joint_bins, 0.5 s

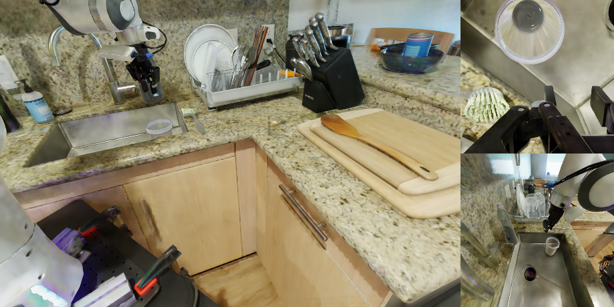R joints 25 14 4 -117 0 141 21, 551 309 278, 14 9 -99, -13 99 7, 41. Camera 44 -436 522, 66 51 -55, 57 -82 -7

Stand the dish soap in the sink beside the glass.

159 125 113 140 37 169 213 163
